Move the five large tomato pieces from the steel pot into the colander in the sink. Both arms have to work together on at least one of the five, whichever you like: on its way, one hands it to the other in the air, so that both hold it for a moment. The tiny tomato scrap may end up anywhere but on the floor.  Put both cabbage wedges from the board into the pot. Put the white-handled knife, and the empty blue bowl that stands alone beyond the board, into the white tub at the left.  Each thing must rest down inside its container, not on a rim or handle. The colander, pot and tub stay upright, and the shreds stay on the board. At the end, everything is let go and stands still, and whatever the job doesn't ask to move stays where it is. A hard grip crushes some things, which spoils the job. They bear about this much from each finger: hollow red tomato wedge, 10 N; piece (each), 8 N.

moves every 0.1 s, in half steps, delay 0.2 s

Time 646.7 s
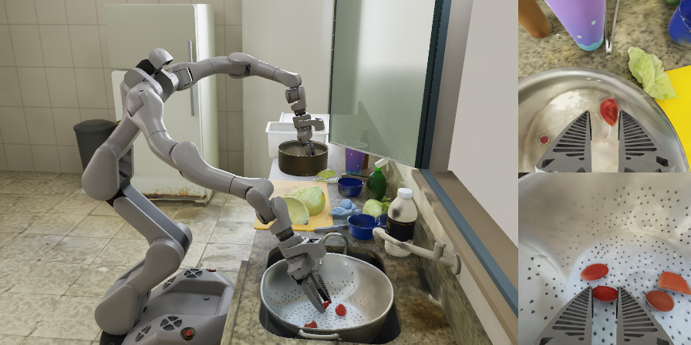C520 R553719546548584474453499412041e445624608 L567680768526596493473500404050e477556791

L503520494
L504518498
L504510498
L504510498
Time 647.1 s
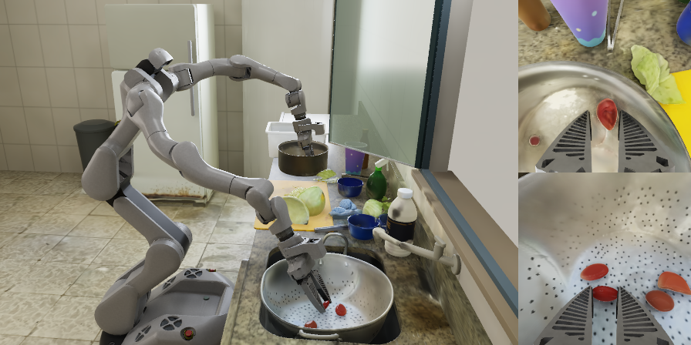C520 R553719546548584474453499412041e445624608 L567684767526596493475500403050e478558790

L504512498
L504514500
L504514500
L502512498
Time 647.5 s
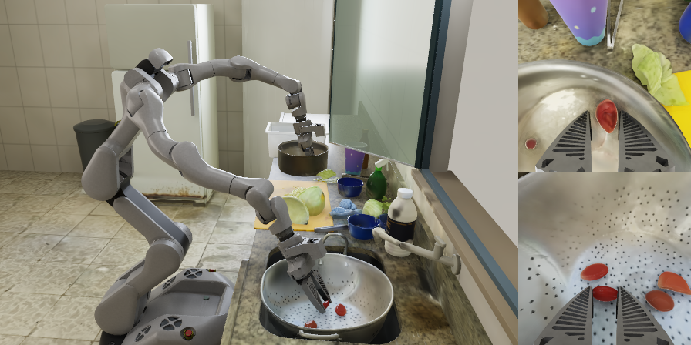C520 R553719546548584474453499412041e445624608 L568685767526596493475500403050e478559789

L502508498
hold
hold
hold
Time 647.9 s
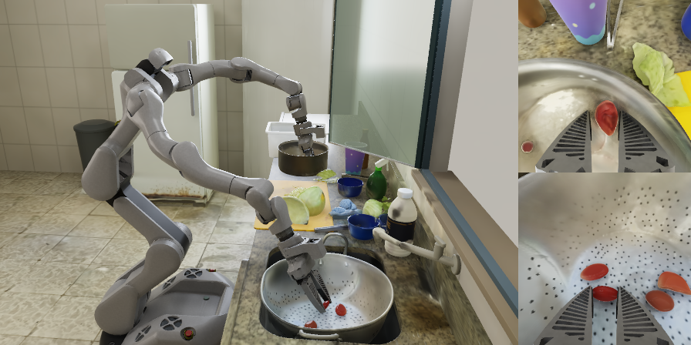C520 R553719546548584474453499412041e445624608 L568687767526596493475500403050e479560789

hold
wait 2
R500500500500500500538 L498500500500502500482
R500500500500500500538 L498500500500502500482
R500500500500500500523 L500500500500500500491
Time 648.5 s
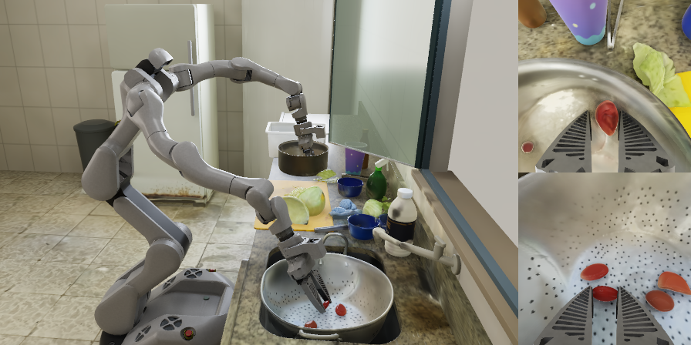C520 R553719546548584474453499412066e445624608 L568687767526596493474500403036e479560788

R500500500500500500505 L500500500
hold
hold
hold
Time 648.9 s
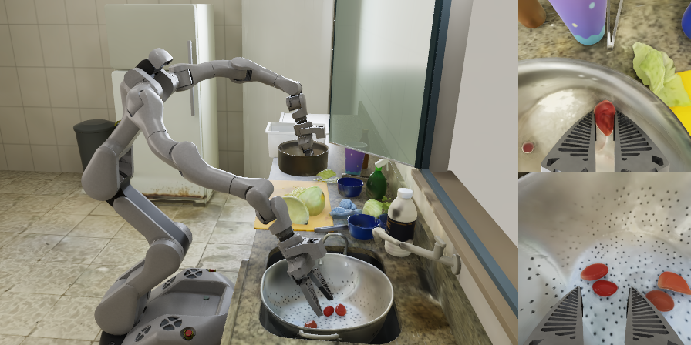C520 R553719546548584474453499412079e444624607 L568687767526596493474500403032e479560789

R494476505 L498484502
R487454509 L496468504
R475430513500494496500 L495448509498502498500
R467418515499486494500 L493434511494506499500
R466414518495480492500 L493426509489508495500
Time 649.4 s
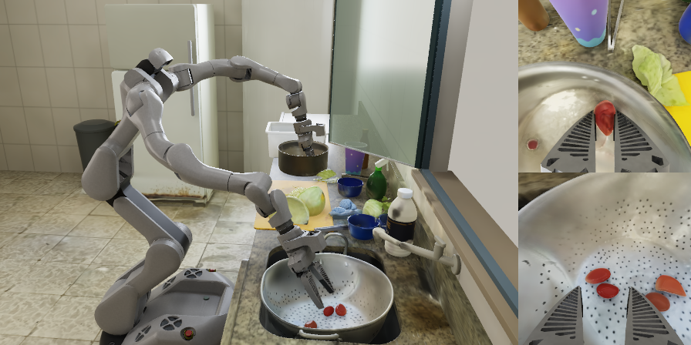C520 R553706549552582476456502410079e436625601 L567680768527596492473499404032e476556792

R468416521493478491500 L494426505485508493500
R473416531493476489500 L492428499481508494500
R476418537493476487500 L492430497481508494500
R479444532495480490500 L493448493485508493500
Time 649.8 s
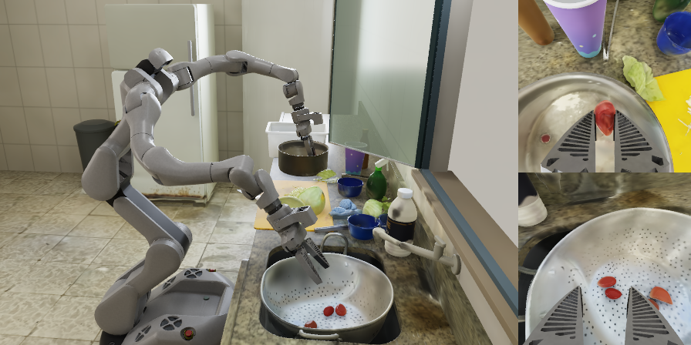C520 R550689554562576481468503405079e424625593 L566668768529594482468491406032e471552799

R484472522495486494500 L495468494491506495500
R491480515498492496500e475502494 L497480494494504497500
R495480515498494496500e484504498 L499482494494502499500
R493492515498494498500 L499486494
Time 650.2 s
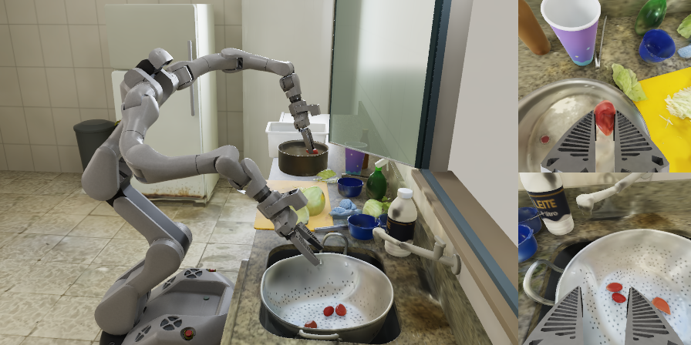C520 R549679558568572485478501403079e414623588 L565661766531591473464485408032e466550804

R493496513498494498500 L500488498498502498500
R496490504 L500490500
R498490504500496498500 L500490498498502498500
R499490506500496498500 L500490496
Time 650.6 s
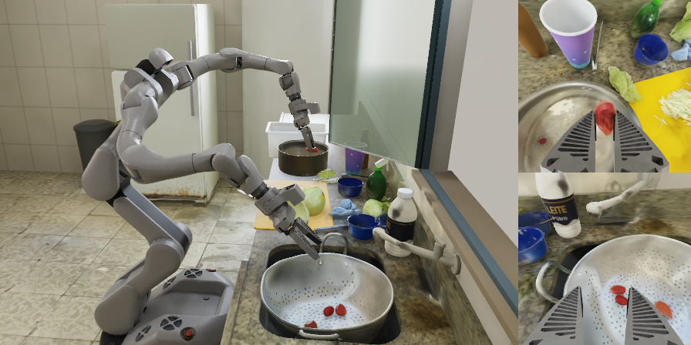C520 R548677561570571487481501402079e411623587 L565659766531590471463483409032e465549805

R498490504498496496500 L500492498498502498500
R500490504 L500492498
R498496502 L502494498
L502496498
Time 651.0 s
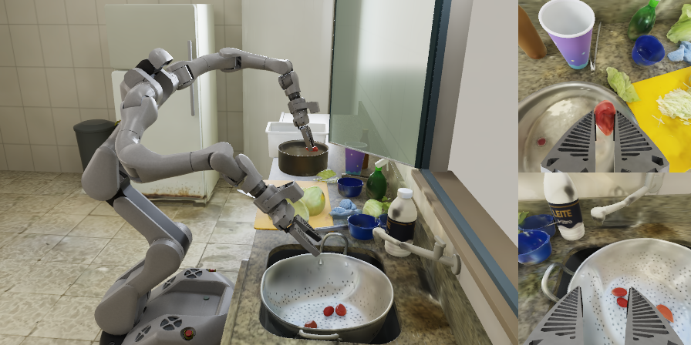C520 R548675562571569488483501401079e410622587 L564658765531590469462482409032e464549806

hold
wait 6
R503488514497492494500 L496490484494504499500
R509474527495484488500 L493480469490506497500
R510468543492478485500 L489472451483508496500
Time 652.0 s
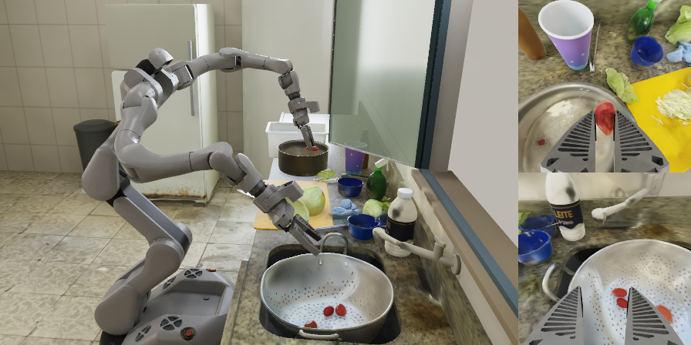C520 R548673563573568489485500401079e408622586 L564657764531589468461481410032e463549807

R509468553490474481500 L486466439479512494500
R504484540493482487500 L490478459485508495500
R498494544493480489500 L488482459485508495500
R503482554490474483500 L484480443481512496500
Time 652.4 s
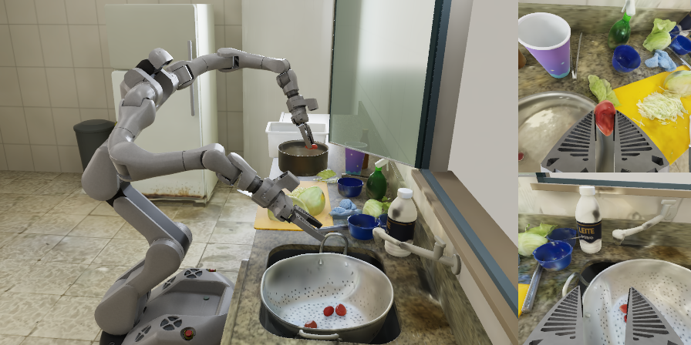C520 R551666571581559497499496400079e401621585 L562652754532584456454473415032e461550810

R502490540495482486500e475518509 L488486459486508497500
R497496545495482486500e473522513 L486492459486508497500
R498486561492474483500 L482488444481510496500
R493484573488470479500 L477488432479514494500
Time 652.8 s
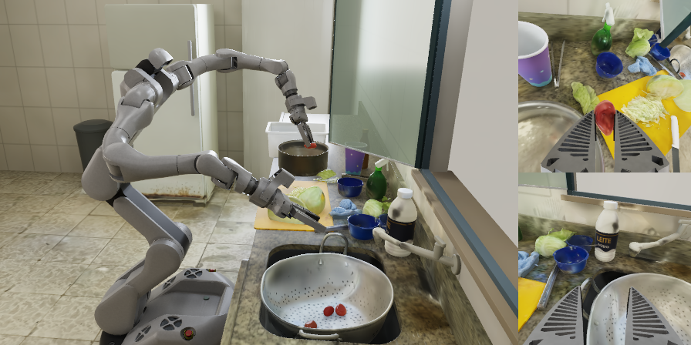C520 R552662579587550505512489401079e394622585 L560648745531578445448466422032e459551812

R489482569488470477500 L477488432479514494500e492532517
R483484572488470479500 L475490434477514494500e494534517
R481484568488470479500 L468508439478512496500
R477482569488470477500e475520515 L469504437479512496500
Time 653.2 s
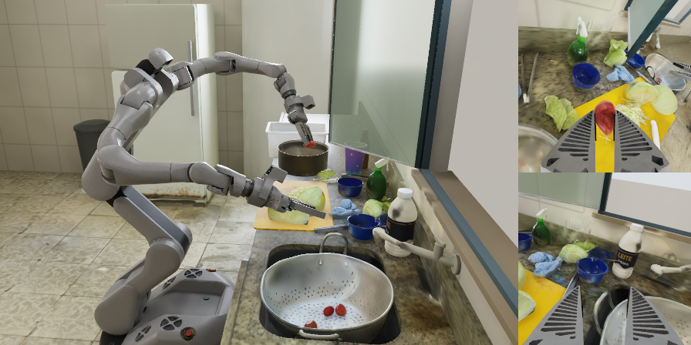C520 R551657593591537520530477407079e388624587 L556643730529567431438458433032e458555814

R475482569488470477500e480522516 L469496435477514494500
R471482569488472479500 L469496435477514494500
R469482570488472479500 L469498437479514494500
R479492546493482487500 L480502460488508497500
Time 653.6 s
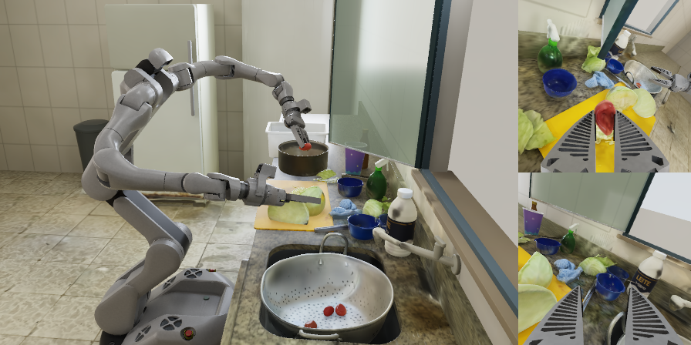C520 R546651608590524537544461419079e384627589 L550641716524552418430451448032e458561816

R476492543493482487500 L480500460487508495500
R470486557488476483500 L474494446483510494500
R476490545493482487500 L476500458488508497500
R476486543492482485500 L476500458486508497500
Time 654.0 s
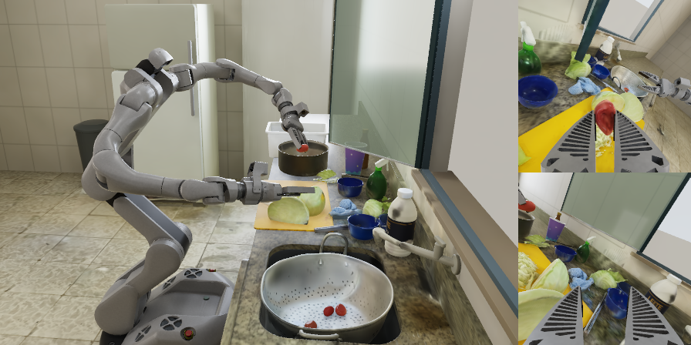C520 R541648617586517548550451428079e383629591 L546640707521543412425450457032e460564815

R469482555488478481500 L472494447481512494500
R476484545491482487500 L476500458485510495500
R476484545491482487500 L476502458487508495500e510530495
R467482556488478481500 L471498449483508494500
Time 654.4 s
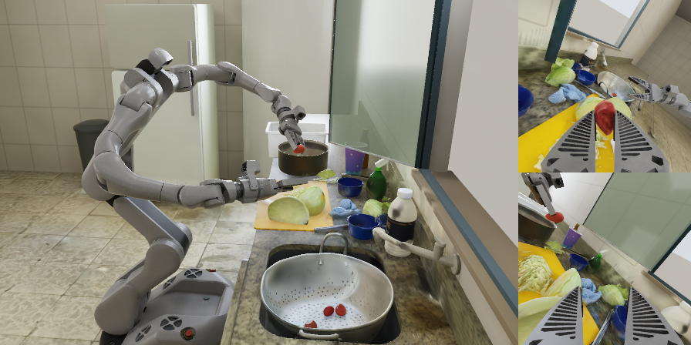C520 R537645625582512556552443437079e383630591 L542639699517534408421449467032e462568814

R474486545490482485500 L470508459486508497500
R474484545490482485500 L469506457488508497500
R468482558488478481500 L470498447483510494500
R475486547492482485500e515516513 L473500456485508495500
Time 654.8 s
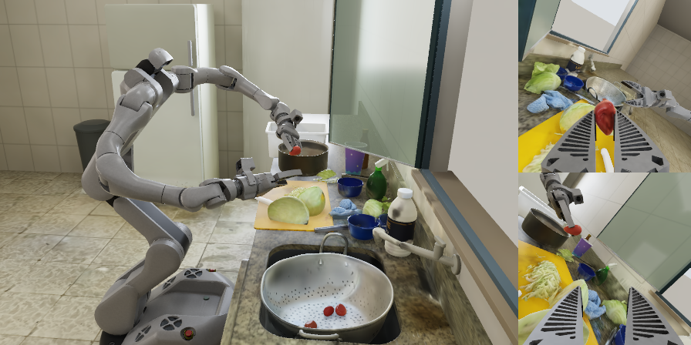C520 R532642634575508565553433448079e385632592 L538637691514524404417449475032e464573812

R477486547492482485500e522518514 L475504456487508495500
R472484559488478481500 L474498446483508494500
R479484546490482485500 L477502456487508495500
R487484550490484485500 L482506458488506497500
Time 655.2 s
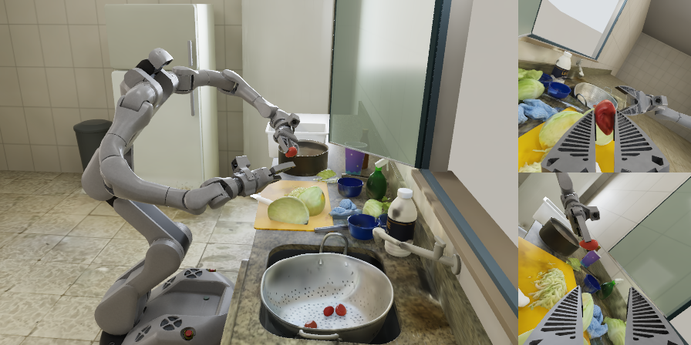C520 R525638646565504576550423461079e390634594 L532636680508512401413452487032e468579808

R488490562490480483500 L487500451487506495500e517544472
R490486559492482483500 L485504451487506495500e517544472
R509488545495490488500 L486516463494504499500
R518496538497494494500 L493514471
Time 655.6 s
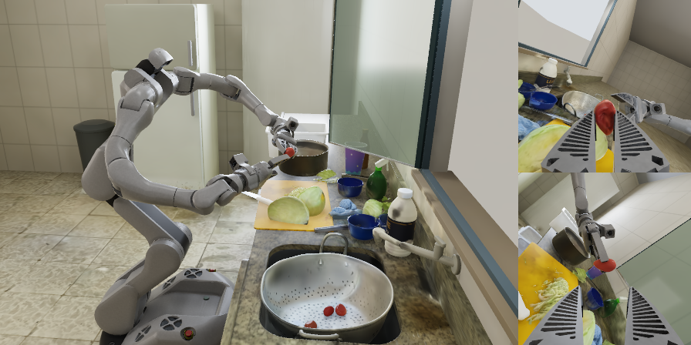C520 R523636656557502582546416470079e395637596 L529634671504503400411454495032e471584803

R519498532 L500508476
R519500524 L504506479
R514504523 L504504483498500500500
R512502519498498498500 L503504488
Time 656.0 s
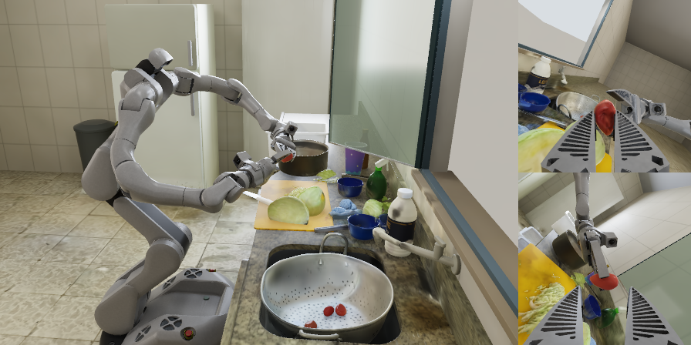C520 R526636662555502583545415472079e400639598 L528635666503503400411455496032e473587800

R510502515 L501504492
R509502511 L503502492
R507504513 L505504493
R507506513 L505504493
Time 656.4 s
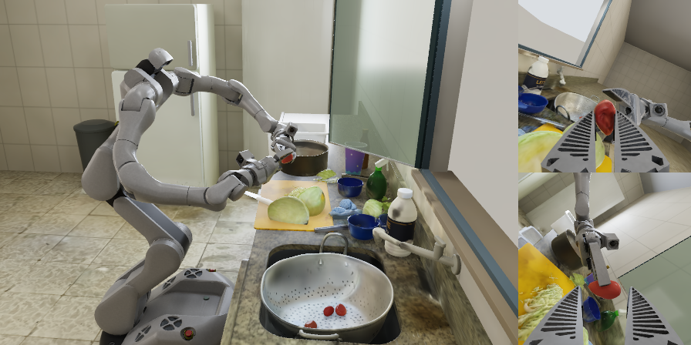C520 R528635664555501584544415473079e401639600 L528636664503502400411455497032e474588799

R507504513 L505502493
R505504510 L506502495
R503502506 L506502499
R500504504 L506502501
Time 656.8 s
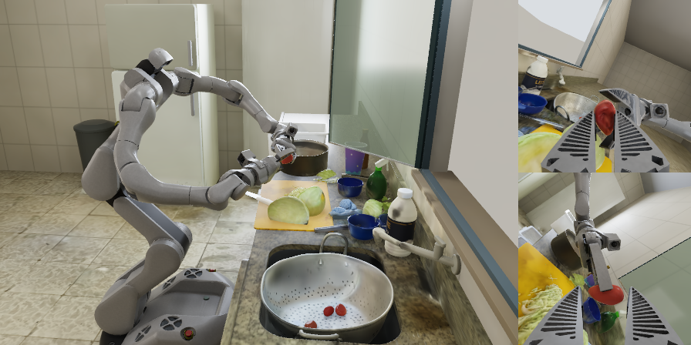C520 R529636666555502584544415473079e402640600 L528636663503502400411455497032e475588798

R500504504 L506502501
R502504502 L506502501
R502506502 L504502502
R500504502
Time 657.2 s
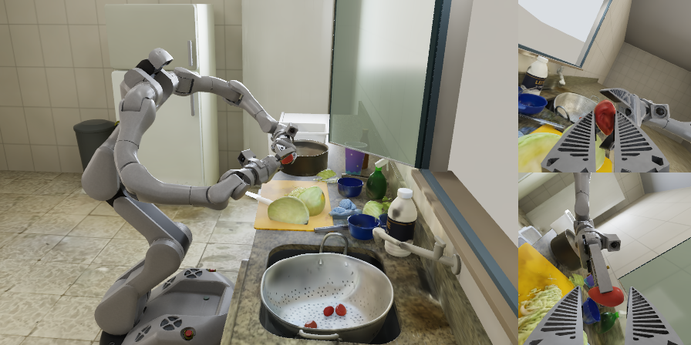C520 R529636666555502584544415473079e402640600 L529636663503502400411455496032e475588798

hold
hold
hold
R502500498500500500473
R506498495500500500473
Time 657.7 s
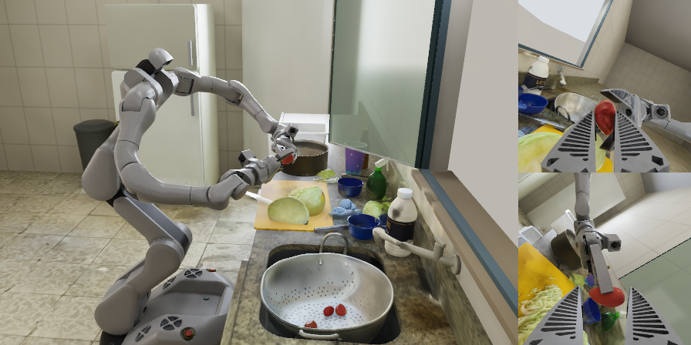C520 R529636666555502584544415473079e403640600 L529636663503502400411454496032e475588798

R504498498500498500487
hold
hold
hold
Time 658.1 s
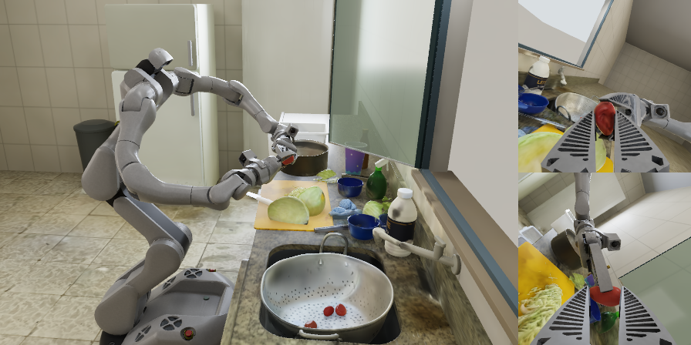C520 R530636666554502584545415473052e403640600 L529636663504502400411454496032e475588798

hold
L498500498498500500540
L498500498498500500540
L498502500500500500540
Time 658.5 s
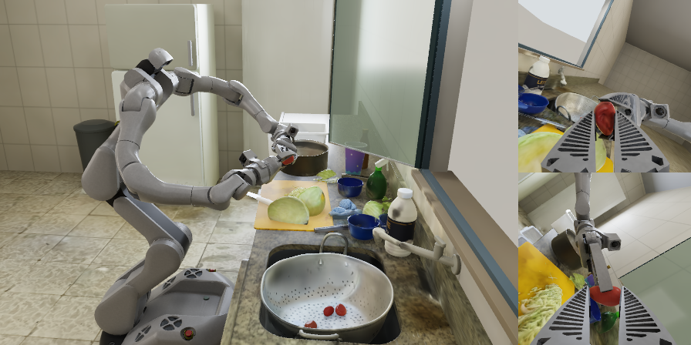C520 R530636666554502584545415473052e404640600 L529636663504502400411454496058e475588798

L500500500500500500540
L500500500500500500539
L500500500500500500522
L500500500500500500508
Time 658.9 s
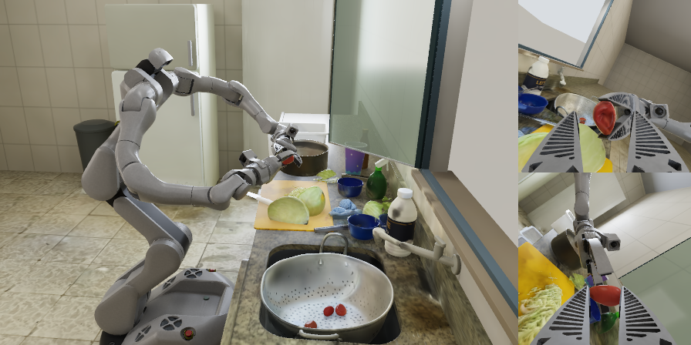C520 R530636666554502584545415473052e404640600 L529636663504501400411454496110e475589798

hold
hold
hold
hold
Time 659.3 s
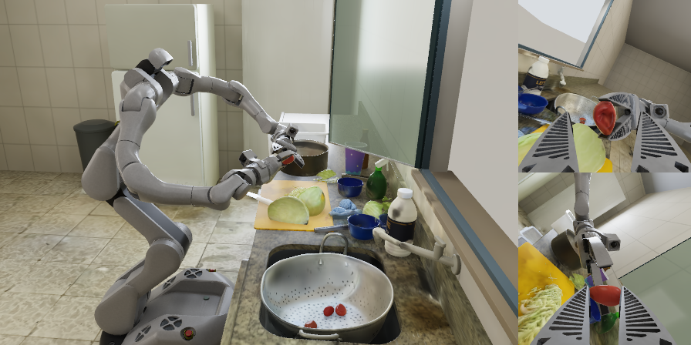C520 R530636666554502584545415473052e403639600 L529636663504501400411454496117e474588799

R494504477 L497502528
R487508453 L496502557
R487514433500508502500 L496502561507506491500
R488514425503514506500 L497498549514512484500
R486518445505512508500 L505496532515510486500
R493520450507516513500 L508494515518512482500
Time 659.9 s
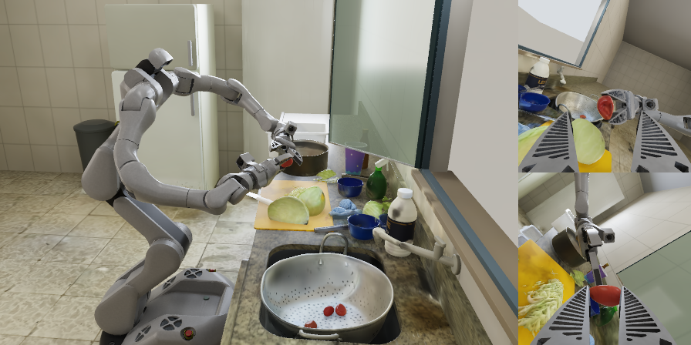C520 R528637655557501582544415470052e400638598 L527636673499505400409459498117e473585802

R498518444512524517500 L504492504524516475500
R500528444512528521500 L505484493525518473500e511458487
R499534448512528521500 L505484489525518473500e512458483
R501532448514526521500 L505488487525516473500
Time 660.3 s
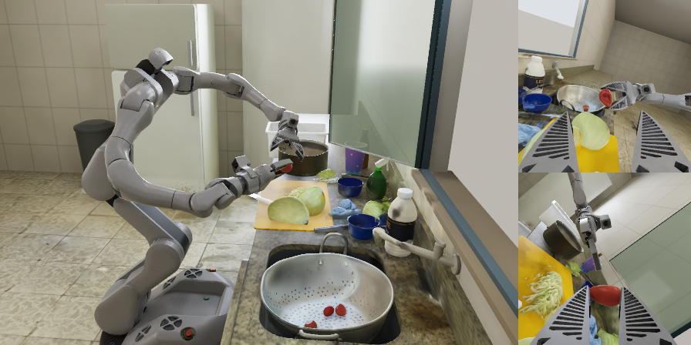C520 R528639644568502573547422458052e390636596 L528634674491520402404473503117e474578801

R503532447516526520500 L507484485525518473500
R505532447514528521500 L505482485527518473500
R503532447514528519500 L504482483527518473500
R503532447514528519500 L504482483527518473500
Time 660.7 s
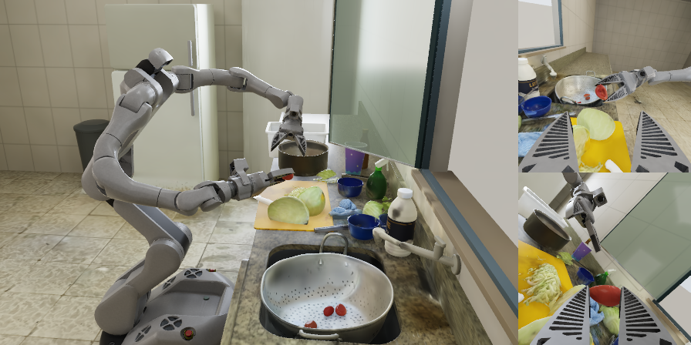C520 R529643632582505558546434440052e377634596 L529631671485542410401492513117e477567795

R504530445516528518500 L504482483527516473500
R505530447516528518500 L504482483527516471500e505452465
R504530445514528519500 L502482484527518471500e504452463
R502530443514528519500 L498484482525518473500
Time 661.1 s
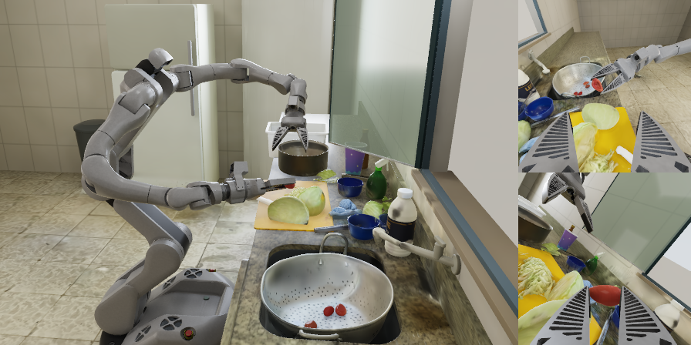C520 R530647623589508544541445427052e370633598 L530629669485558420403506522117e478558789

R502530443514528519500 L502484484527516473500
R502530441514528519500 L503484486527516473500
R502528441514528519500e486508516 L503482486527516473500
R500528442514528519500e491510515 L503484486527516473500
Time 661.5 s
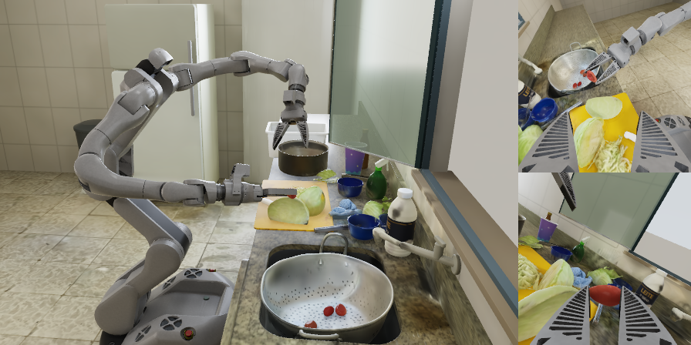C520 R531653611595517526531460414052e365633600 L530626666489576436409519537117e478547779

R502526439514528517500 L503484486529514473500
R502524439512528517500 L503486486529514473500
R502524438512528517500 L503488486529516473500
R500522440512528517500 L505492485527516473500
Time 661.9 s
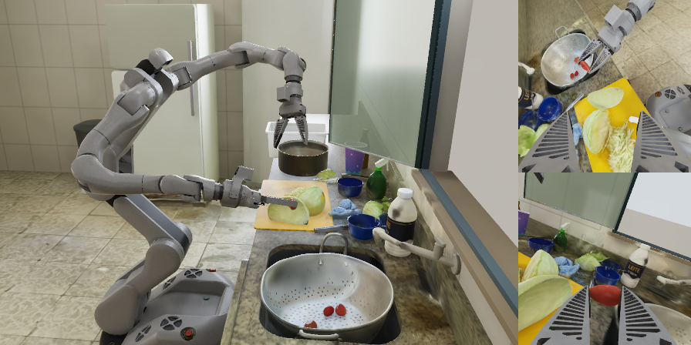C520 R532658601596526512519471406052e364634601 L530624663497587450417525549117e476539769

R500522438512528517500 L505494485527516471500
R500520438512528517500 L503502486527516471500
R499518436512528517500 L499510486529516473500e469462429
R497518436512528517500 L499522488527516473500e469468431
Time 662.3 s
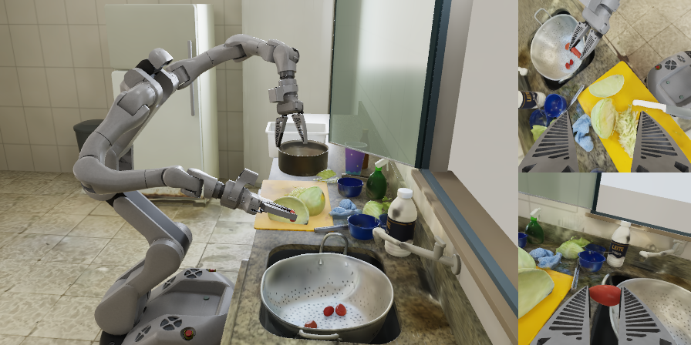C520 R531664588592539495502483401052e369636602 L531624661511595469430529565117e472530756

R497518436512528517500 L505522485525518469500
R495518436512528517500 L503534488525520469500
R495518434510528517500 L501544488525518471500
R495518432510528517500 L503552490525518471500
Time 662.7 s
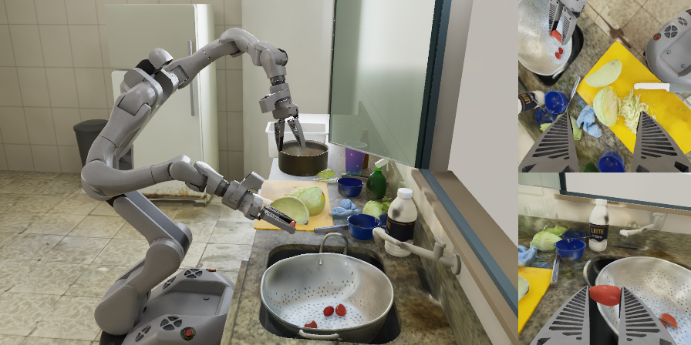C520 R530670577584551483485492402052e379640602 L532630659527595484444529577117e467527744

R497520436512528517500 L507556491525520471500
R496524440512526517500 L511564493523522473500
R496522442512524517500 L513570493521522474500
R498512460507516511500 L508552495514514482500
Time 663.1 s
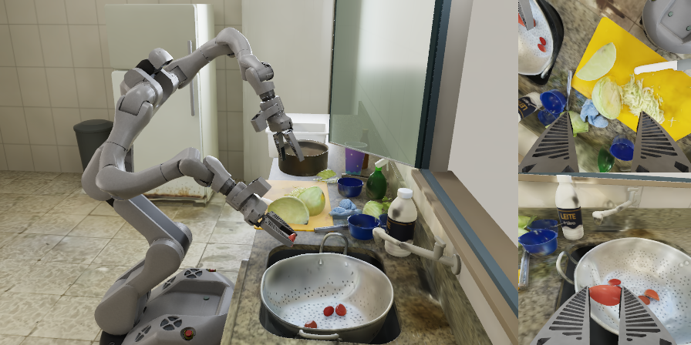C520 R528674566575561474469497405052e390642603 L534640658542591494458525587117e465528735

R499508468505514510500e535488486 L510552497511514487500
R495518466507516511500e530482479 L526560499511516485500
R493514450505518512500 L522568502513516485500
R497502466501512506500 L510546499509510491500e517536490
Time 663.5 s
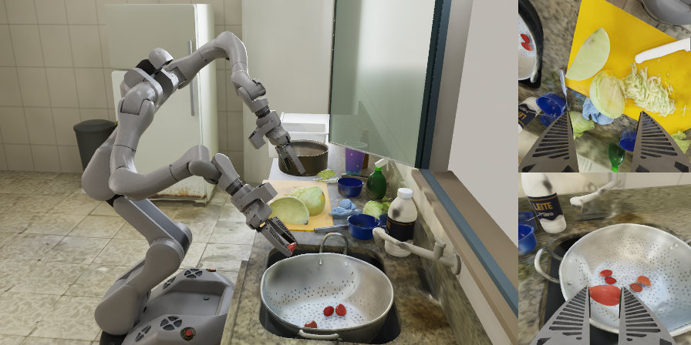C520 R527679560566569470459500409052e401642603 L538651659552585497470521593117e464532728

R498504478501508506500 L510536497505510493500e522534500
R494510482503508508500e508478475 L516538502504508496500
R494508481503508508500e501472468 L518536502504506496500
R493500467501508506500 L516528496504506496500
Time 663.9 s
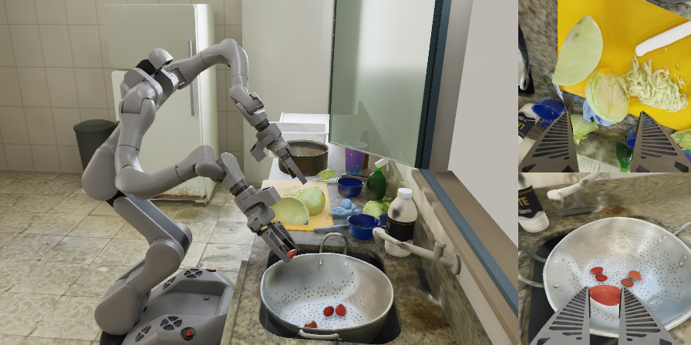C520 R527681557560573469453501412052e405640601 L541659659557582497478518596117e467539725

R496502476500506504500 L512522495502506498500e516526502
R496500484500506502500 L510518497502506498500e517524508
R495502490e492480479 L506518503
R497504490500502504500e489476473 L506514501502502498500
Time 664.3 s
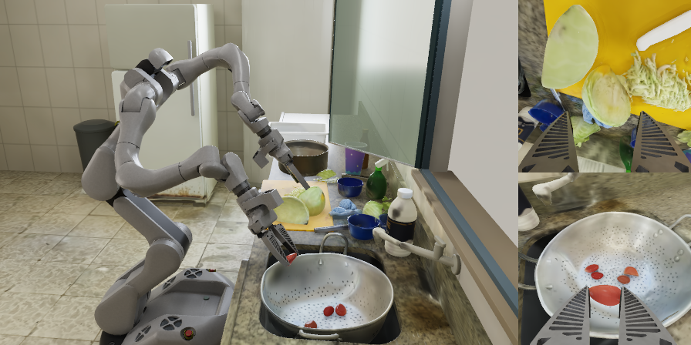C520 R527681553557575467449501414052e406636597 L544663658559581497482517597117e469543724

R492502481498504504500 L508512501
R494500482 L508512499502504498500
R497500488500504502500 L510510497e513518507
R497500490e496482484 L506508495e515518511
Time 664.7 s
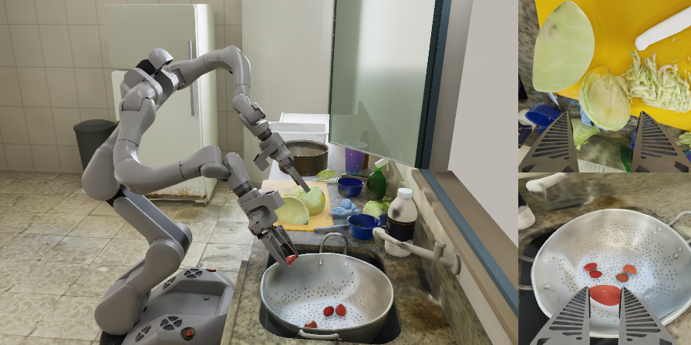C520 R526682551555576466447501415052e406633594 L546665659560580497484516597117e470545725

R499498494e494484484 L502508502
R497496488 L500504502
R496502496
R496502496
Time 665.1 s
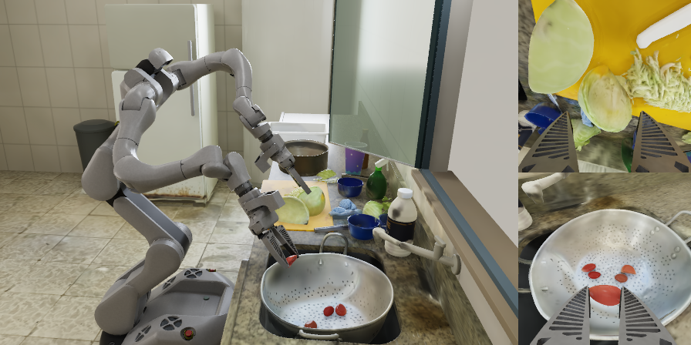C520 R526682551555577466446501416052e405632593 L546666659560580497484516597117e471547726

R496500496
hold
hold
hold
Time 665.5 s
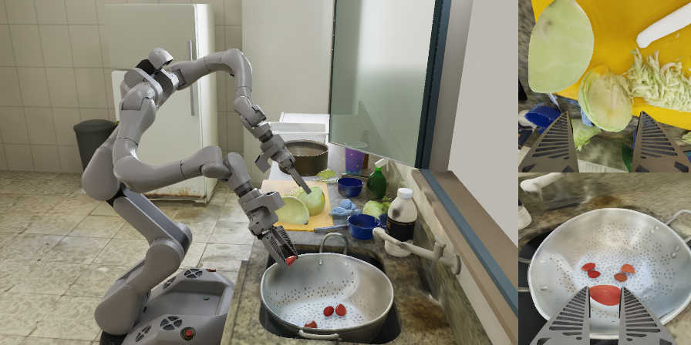C520 R526683550554577466446500416052e407632594 L546667659560580497484516597117e472549725

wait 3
R509526493502502504500 L512518497
R517550486505504508500 L521538494
R526558479507506507500 L525546493
R530556477507506505500 L521542492500500498500
R532556479507508505500 L521538492e512550495
R532556479507508507500 L521536494e514548501
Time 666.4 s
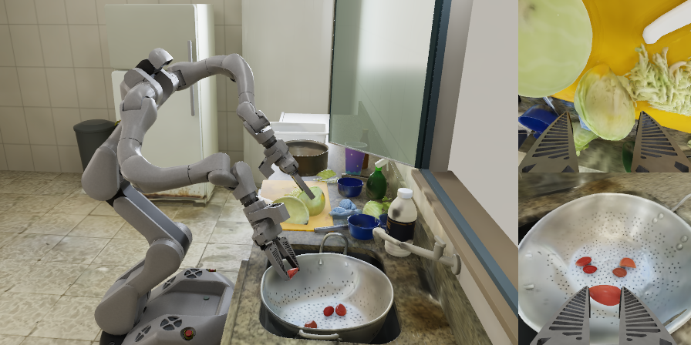C520 R528695547548581467444500417052e413632595 L551673658560580497484516597117e473554724

R532556481507508507500 L518540502
R530548483507508505500 L519532504
R525528489506504501500 L512520499
R521522492504504502500 L510518499
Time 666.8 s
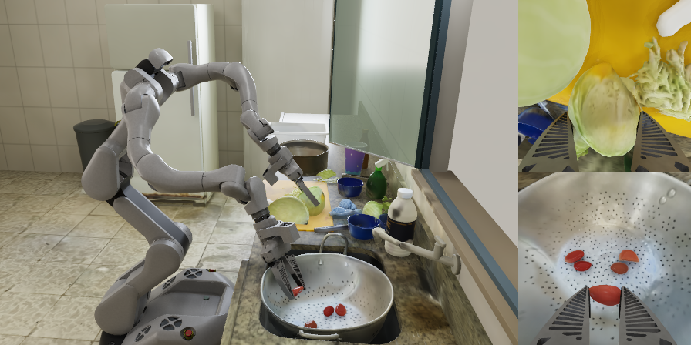C520 R532709544540586469440500420052e425630598 L555680657561579497484516597117e474562723

R517526490502504504500 L510518499e509528505
R518526496502504502500 L508518501e509530507
R518518494502504500500 L504520504
R514516497 L502518504
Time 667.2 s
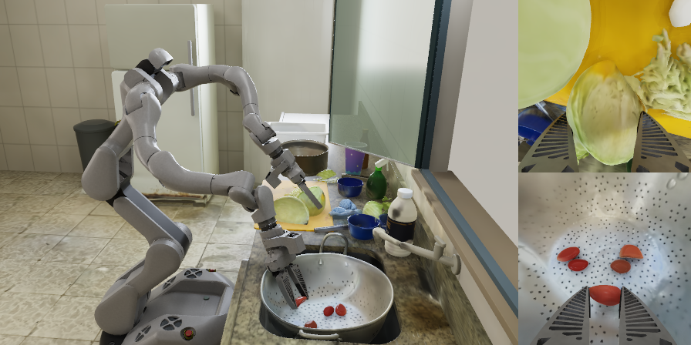C520 R534714542537588470438500422052e432629601 L557682656561579496485516597118e475565723

R512512497502502502500 L502514504
R510510497 L502512502
R512506497 L502512502
R510508499500502500500 L502512502e507520507
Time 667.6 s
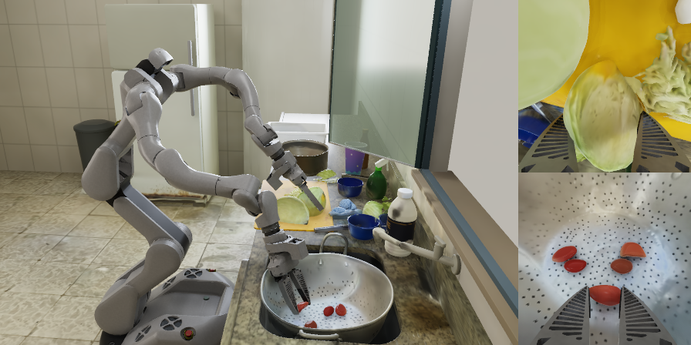C520 R535718541536589470437500423052e436627602 L558683657561579497484517597118e476568723

R508508497 L502512502e507520509
R508508497 L498516504
R508504497 L498514504
R508500499e513494505 L498510504
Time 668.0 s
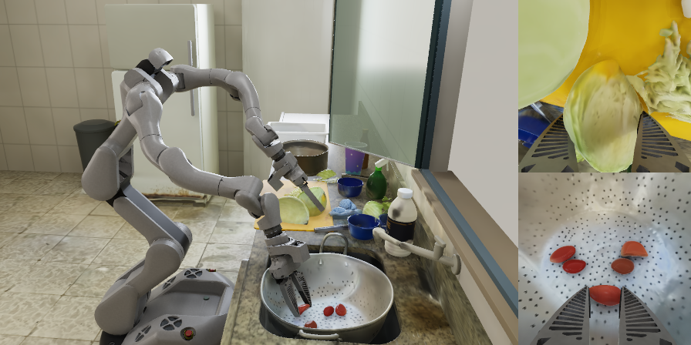C520 R535719541535589470436500423052e438627604 L559684656561579496484517597119e476569724

R506498499 L496508502
R504498504 L496508502
L496508502
L496508502
